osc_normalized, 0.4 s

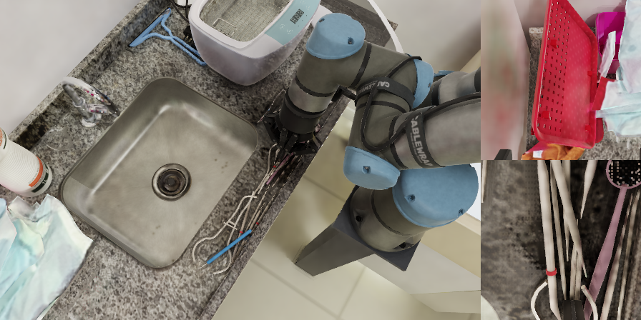R 245 -301 136, 1 26 -97, -100 1 0, 1. L 372 364 538, 50 0 -87, 0 -100 0, 88. Camera 157 4 874, 20 -30 -93, -83 -55 0

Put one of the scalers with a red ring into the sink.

[-0.002, 0.001, 0.034, 0.001, 0.001, 0.001, 0.64, 0.000, 0.000, 0.000, 0.000, 0.000, 0.000, -1.00]
